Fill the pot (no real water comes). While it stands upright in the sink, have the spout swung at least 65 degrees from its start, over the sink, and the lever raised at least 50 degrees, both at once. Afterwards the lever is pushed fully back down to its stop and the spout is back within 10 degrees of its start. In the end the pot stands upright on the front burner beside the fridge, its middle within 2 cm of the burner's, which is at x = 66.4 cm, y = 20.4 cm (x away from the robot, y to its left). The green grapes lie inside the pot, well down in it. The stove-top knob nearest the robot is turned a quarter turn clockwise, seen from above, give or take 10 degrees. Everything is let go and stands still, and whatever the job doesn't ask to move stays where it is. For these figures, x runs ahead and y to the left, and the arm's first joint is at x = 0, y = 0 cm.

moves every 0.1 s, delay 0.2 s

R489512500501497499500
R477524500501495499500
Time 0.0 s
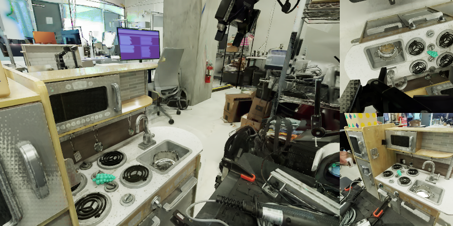C521 R536500381476597507425486436084e612417275

R459541501502491498495
R445555502503487498495
R436564503504485498493
R433569504504484497500
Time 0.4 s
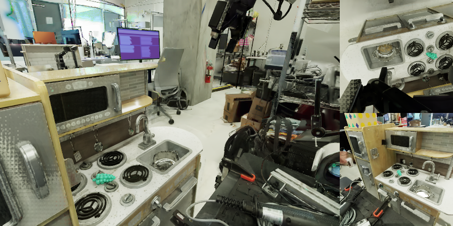C521 R532504381477597507426488434082e610416277

R433570505503484497494
R432569506503484497500
R431566509504484498494
R429565511504484498500
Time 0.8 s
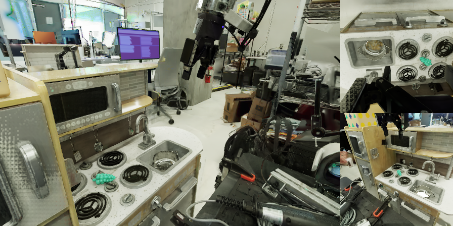C521 R512526380480598507438493422073e594414292

R428566512504484498494
R428567512504484497500
R427568512504484498494
R426569512504484498500
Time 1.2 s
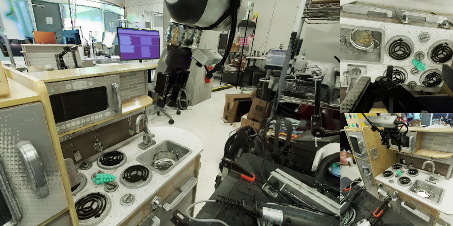C521 R494546380482598507451497413066e573418305

R425569511504484498494
R424569511504484498500
R424569512504484499494
R424569512505484499500
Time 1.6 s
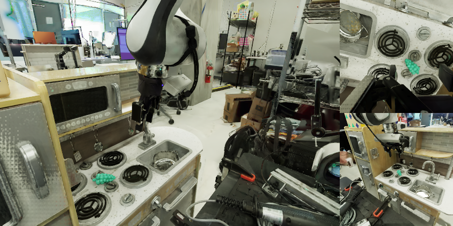C521 R476565381484598507465501407059e553430315

R427570514505485499495
R429571515505486499500
R435572517504488499500
R441573518503491500500
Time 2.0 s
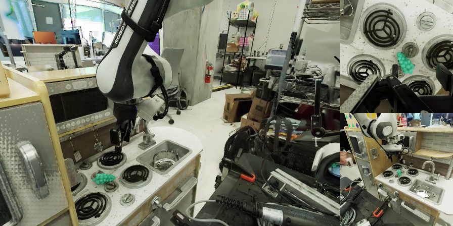C521 R457585382486599508478504403053e537447322

R451567518502494500500
R460560518501496500500
R471539515501497500500
R479521512
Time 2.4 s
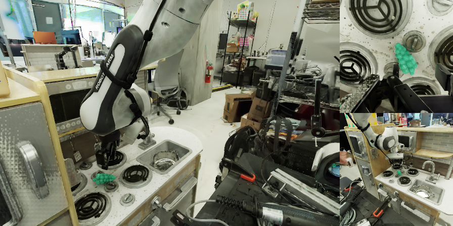C521 R444605385486599509485507401052e526468326

R485506509
R490498507
R493496505
R496497504
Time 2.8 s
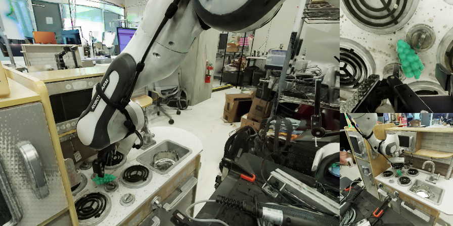C521 R439614387485598510486508401052e524479328

R497498504
R497498504
R496498504
R497505504500495506500
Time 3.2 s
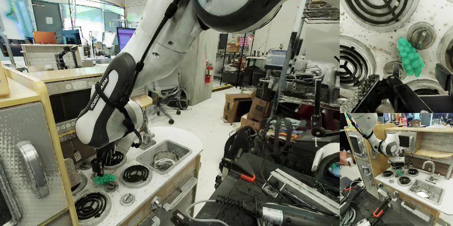C521 R439613387485598510487508401052e524480328

R497512504501491512500
R497520504501488517500
R501527503501487520500
R500529502501490516500
R496528501502493511500
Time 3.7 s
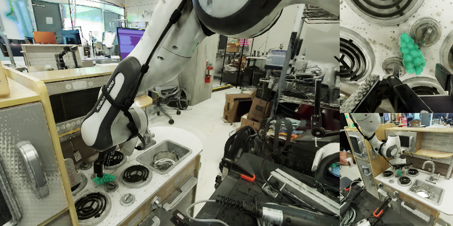C521 R437615388478597509493508401052e525481332

R491525499502496507500
R483522498502498505500
R483515497502499504500
R486509500502499503500
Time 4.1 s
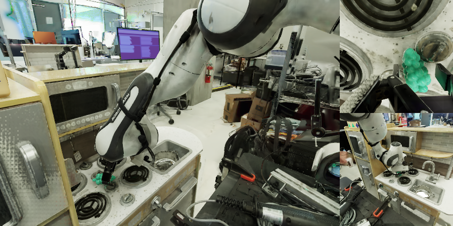C521 R439625389466594507500507400052e531489340

R491505500502499503500
R493502500502499502500
R495501499502499502469
R496501499502499502469
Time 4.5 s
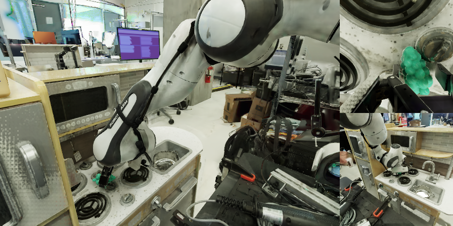C521 R436628389465593507500507400052e530494340

R497501499501499501471
R498501499501499501480
R499501499501500501482
R499501499500500501483
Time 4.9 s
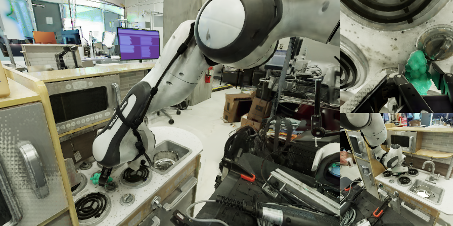C521 R435628389464593507501508400038e530494340

R500501499500500500483
R501501499
R501501499
R501501499
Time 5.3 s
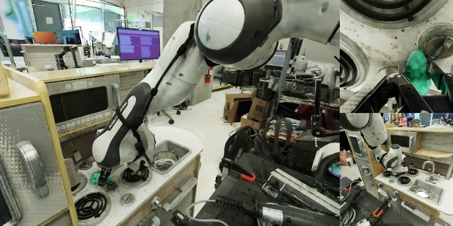C521 R435628389463593508501509400038e530494339

R501501499
R506488498
R511476497
R517460496
R522446495
R535439500499500497490
R547439503498500495490
R557453509497500492490
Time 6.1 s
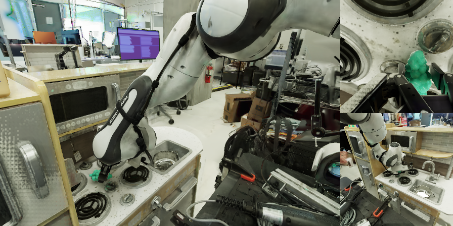C521 R436622390462592509501510401038e531488340

R563468512497500490490
R564480513496500489490
R561486516496500489490
R558488519497499489490
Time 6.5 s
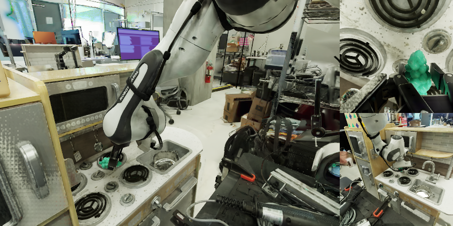C521 R446611394466594509501509400038e536475342

R555488521497499489490
R552487524497500489490
R549487527497500490490
R546486528497500490490
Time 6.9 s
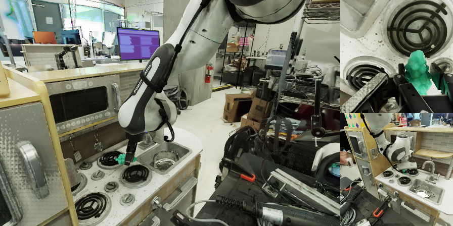C521 R460612401474596506502507400038e540471345

R544486531497500490490
R543487533497500491490
R541487534497500491490
R541488534497500491490
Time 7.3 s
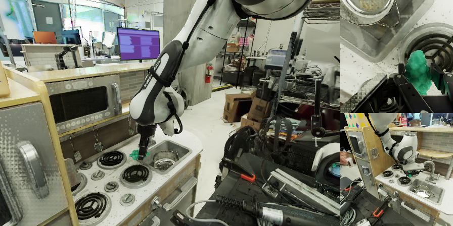C521 R473611410483598505502505400038e544470347

R540489535497500491490
R538490534497500491490
R537495534497501492490
R533500532498501492490
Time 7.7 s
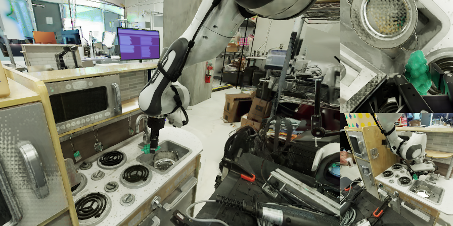C521 R484610420490599503503503400037e547470350

R529504529498501493490
R524505525498500494490
R516502517498500496490
R510505511499500497490
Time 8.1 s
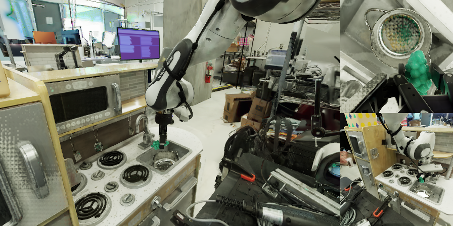C521 R493610428497600501503501400037e549473352

R507506506
R506508504
R506507504
R505506505
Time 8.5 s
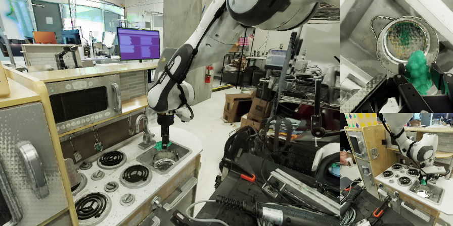C521 R495613431499600501504501400037e549476354

R505505505
R505504506
R505504506
R505501506
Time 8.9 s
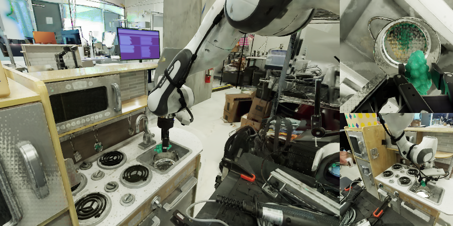C521 R496617430499600500504500400037e549479354

R505498506
R505496506
R505494506
R505494505
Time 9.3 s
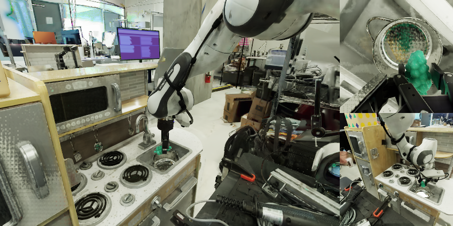C521 R496619430499600500504500400037e548481354

R505495504
R504496501
R503496499
R501497498
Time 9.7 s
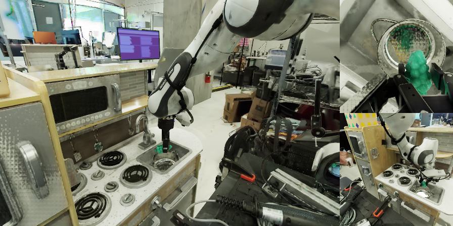C521 R496618432499600501503501400037e549481354

R501497498
R501497498
R500497498
R500498498
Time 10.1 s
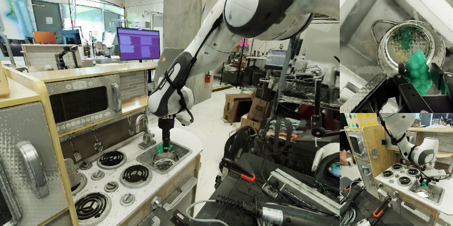C521 R497618432500600500503500400037e549481355

R500498498
R500499498
R501499498
R501500498
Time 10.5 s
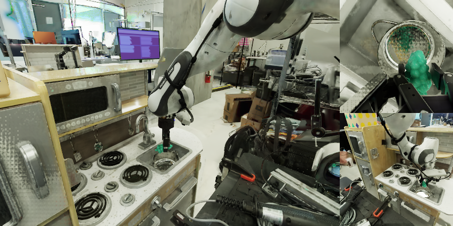C521 R497618432500600500503500400037e549481354

R501500498
R501500498
R501500498
hold
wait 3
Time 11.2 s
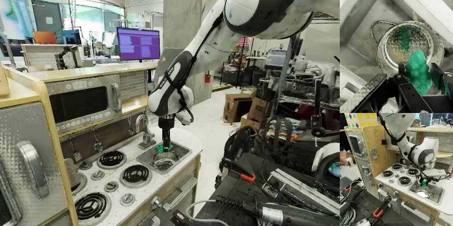C521 R497618432500600500503500400037e549480354

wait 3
R499514500
R499527500
R499542501
R498554503
R495547507
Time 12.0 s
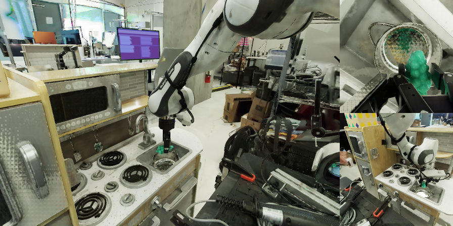C521 R498618431501600499503499400037e549480354

R492545510502501502490
R491541512502501502490
R490538513502501502490
R491536513502501502490
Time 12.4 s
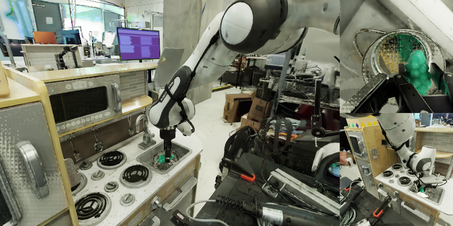C521 R499631428502600497503497400037e548489355

R491529511502500502490
R492521510
R492514509
R493510509
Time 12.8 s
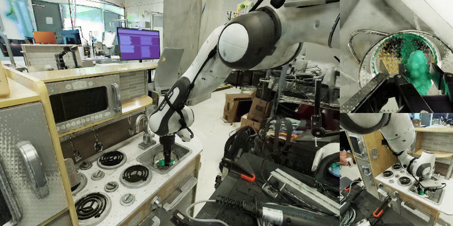C521 R499638429502600498503498400037e548497356

R493508508502500502515
R494508506501500502515
R495508506501500501515
R495505506501500501508
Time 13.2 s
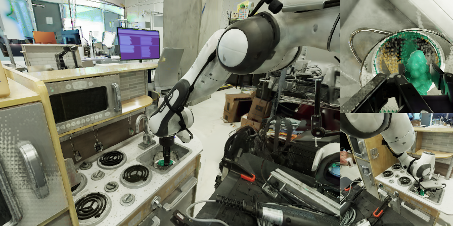C521 R498639430501600499503499400037e548499356

R496501506
R497499504
R498497502
R500497500
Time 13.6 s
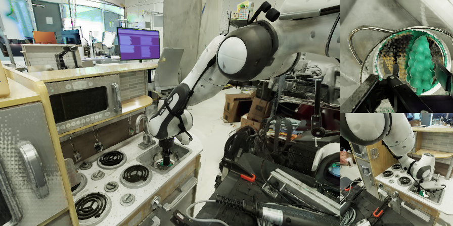C521 R497641431500600499503499400052e548503355

R501498498
R502499497
R502499497
R501485498
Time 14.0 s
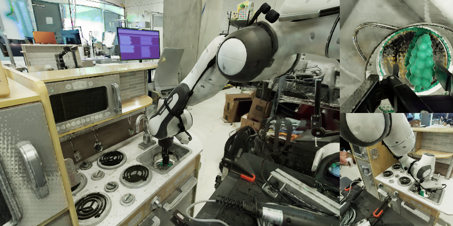C521 R497641432500600500503500400052e548503355

R501471498
R501454498
R502441496500501500500
R500438492500506503500
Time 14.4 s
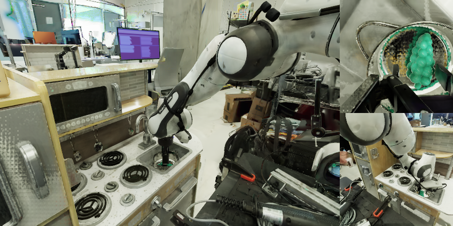C521 R496639433499600500503501400052e548501355

R497441488501511506500
R494453486502517510500
R491465486504521513500
R490474486505523514500
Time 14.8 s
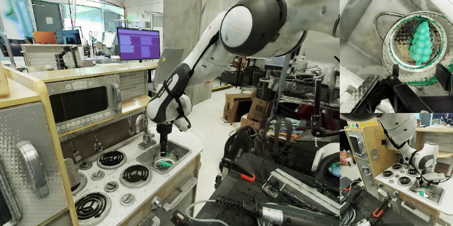C521 R493624435496600502498502400052e549489356

R490479487505523514500
R490480489506523514500
R490478490506524514500
R490477492506524515495
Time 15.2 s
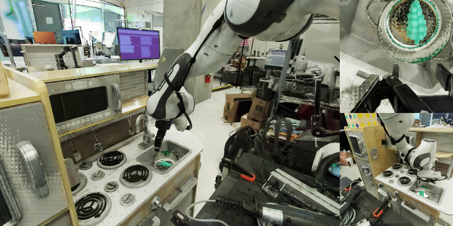C521 R487617434483598510479506403052e549481355

R490476492505524514495
R491476493505524514495
R491476493505524514500
R492476494506524514500
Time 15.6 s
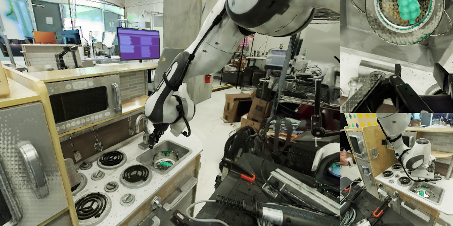C521 R481613434472594520457507410047e549478354

R492477494506524514500
R491478495506524514500
R489478496506524513500
R490482498505518509500
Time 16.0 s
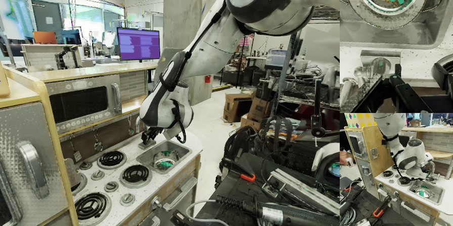C521 R475608434464587533438504422047e548477353

R492487500504512506500
R495492502503508503500
R498494507503507502500
R499495509503506501500
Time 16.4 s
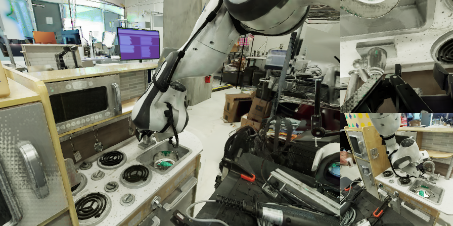C521 R470604433461583540428500431047e545477351

R498495510503505501500
R496497509503505500500
R497499507503505500500
R499501506502504500500
